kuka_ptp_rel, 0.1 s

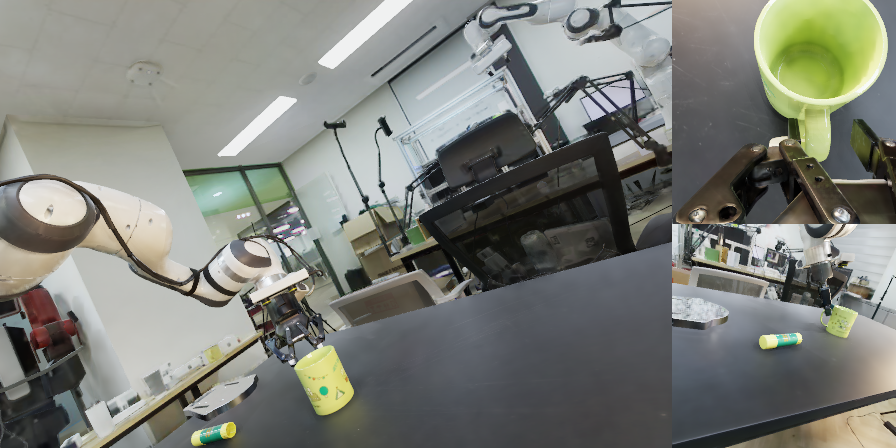R joints 19 58 -7 -64 -12 98 -36, 653 90 48, -31 -39 -86, -81 59 2, 44. Camera 179 -490 261, 80 60 5, 55 -71 -44

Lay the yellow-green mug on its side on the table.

GRIP(43.9)
